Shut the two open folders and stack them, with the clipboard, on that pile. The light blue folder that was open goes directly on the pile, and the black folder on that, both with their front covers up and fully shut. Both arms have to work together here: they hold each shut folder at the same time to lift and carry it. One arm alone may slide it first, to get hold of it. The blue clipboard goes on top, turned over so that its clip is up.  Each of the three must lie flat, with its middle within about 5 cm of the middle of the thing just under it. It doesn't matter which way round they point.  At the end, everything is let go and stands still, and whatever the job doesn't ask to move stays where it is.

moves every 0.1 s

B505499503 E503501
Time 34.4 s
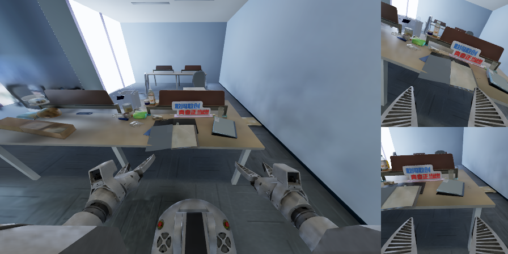C533 R572611340500538592600502499119e550565177 L442607340501536593594468512119e458567176 E500533

B510498501
B515497499
B519496499
B521495499
B521494499
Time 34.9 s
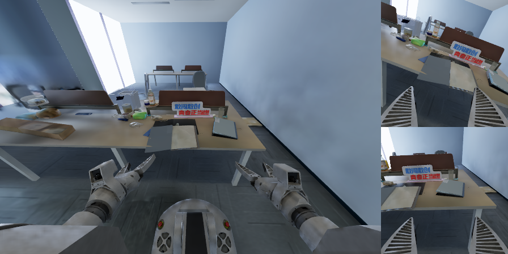C533 R572606337501538592600502498119e547560174 L442602339503536593594468510119e456561175 E500533

B521494499
B521494499
B522494499
B522494499
B522494498
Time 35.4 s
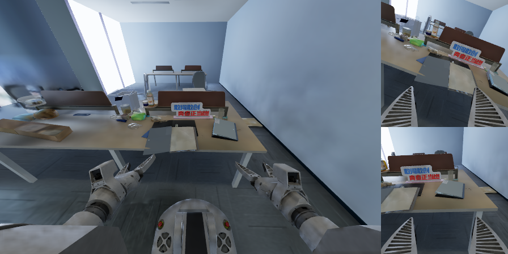C533 R573609334500538592600502499119e551563172 L443605335501536593594468511119e459564171 E500533

B522494498
B522494499
B522494499
B522494499
B522494498
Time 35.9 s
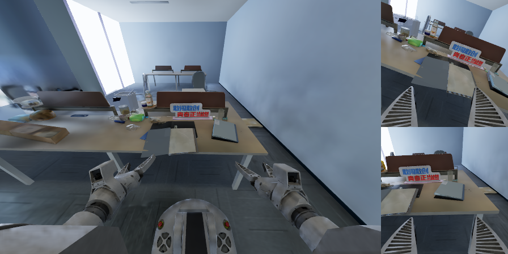C533 R571610337501538592600502498119e546564175 L441606339502536593594468510119e455565175 E500533

B522494498
B522494498
B522494498
B522494498
B522494499
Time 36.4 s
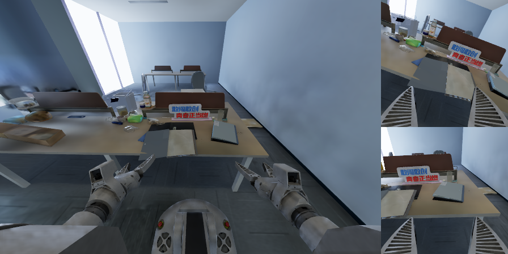C533 R572606336500538592600502499119e550559173 L442601337501536593594468511119e458561173 E500533

B522494499
B522494498
B522494498
B521494498
B521494498
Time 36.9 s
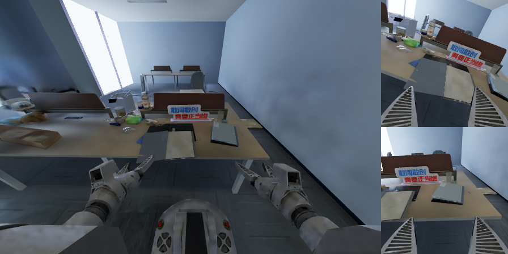C533 R568608335501538592600502498119e545562173 L438604337502536593594468511119e453563173 E500533

B521494499
B522494498
B522494498
B522494498
B522494499
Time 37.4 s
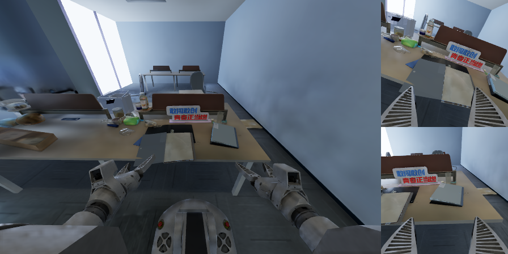C534 R572609336501538592600502499119e549563173 L442605337502536593594468511119e458565173 E500533

B522494499
B522494498
B522494498
B522494498
B522494498
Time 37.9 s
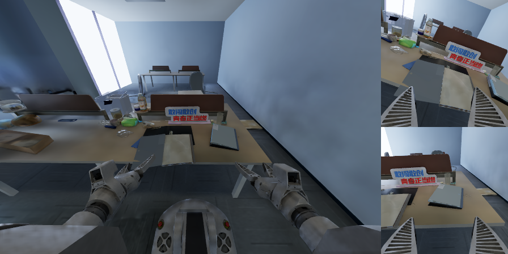C533 R571609337501538592600502499119e548563174 L441604338502536593594468511119e457564174 E500533

B522494498
B522494499
B522494499
B522494498
B522494498
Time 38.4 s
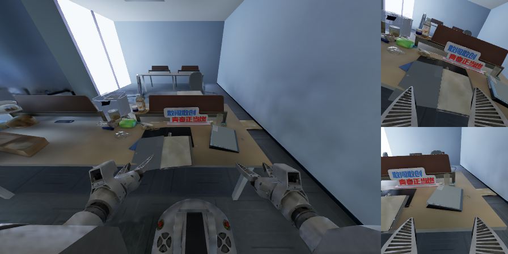C533 R571608336500538592600502499119e549562173 L441603337501536593594468511119e457563172 E500533

B522494498
B522494498
B522494499
B522494499
B522494499
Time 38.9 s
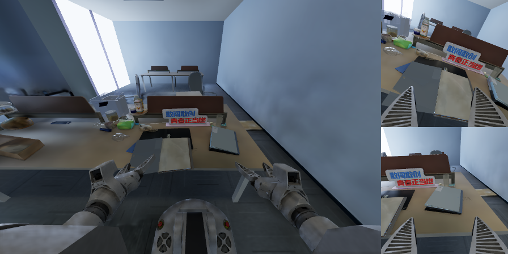C533 R570604338500538592600502499119e547558174 L440600338501536593594468511119e456560174 E500533

B517495499
B512496499
B507497499
hold
hold
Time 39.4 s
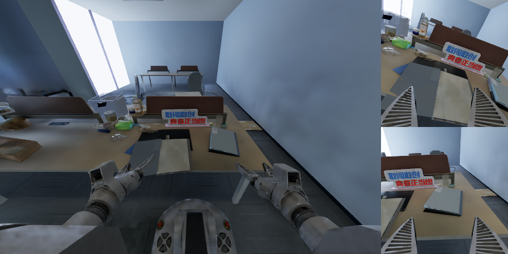C533 R572604331500538592600502499119e550558168 L442600332501536593594468511119e457561169 E500533

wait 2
R495504500501498496494 L503502514499502501494
R491508500502495492494 L506506528497504503494
R488510499503494490500 L508503538498505503500e467559543
R492507499502496493500 L505497527500503502500e469536529
R491508499502496493495 L507498527500504503493
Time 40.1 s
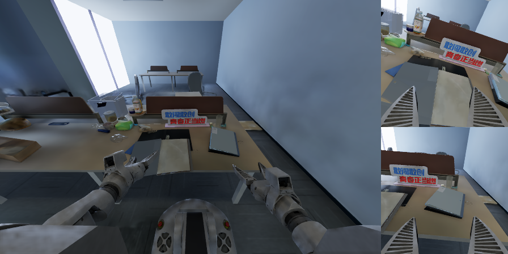C533 R568607331499535594599489505112e554557167 L443603343504541591596472508111e448578181 E500533

R490509499503495491495 L508504532498505503493
R487511499503494490500 L509504538497505503500
R491506500502496494500 L506499526499503502500
R491506501502496494494 L506498527500503502494e483519537
R490507501503495491494 L508505531498503502494e480520545
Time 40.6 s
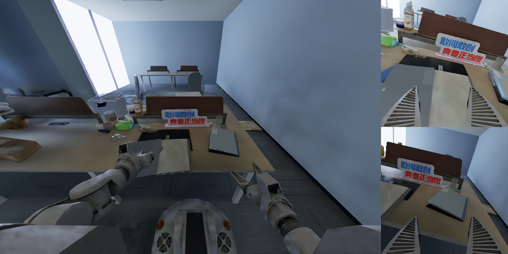C533 R564611331496532595596475512103e559558167 L446606357508545589597476504101e441592202 E500533

R488510500504494490500 L508506537498504504500
R491506500502496494500 L507501525499503502500
R491506500502497494495 L506502525499502502494
R489507501503496491495 L507506531498502502494
R487510501504495490500 L508507537497503503500
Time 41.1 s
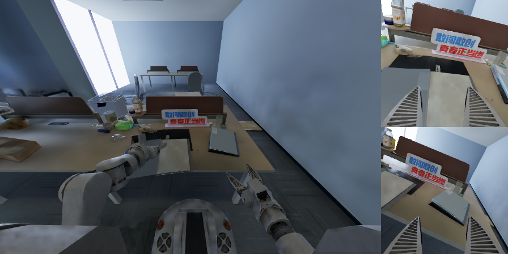C533 R559615331494528596590460518096e562559167 L450610371510550586598480500094e436598222 E500533

R491505501503496494500 L504502524499502502500e489503531
R491506500503496494494 L504502524499501503494e488501528
R489507500504496491494 L506508530498501503494
R487510500504495489500 L509508537498502503500
R491506501502497494500 L505504523
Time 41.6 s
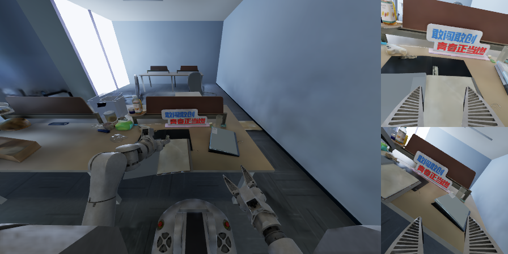C533 R555619332491524597582447521090e565562169 L453614384510553584599484499088e432599240 E500533

R491506501502497494495 L504504523499501502495
R489508500504496491495 L507509529497501503494
R487510500504495490500 L508510535497500503500
R491506500502497494500 L504504524e492494525
R491505501503497494495 L505504524499500502494e491493524
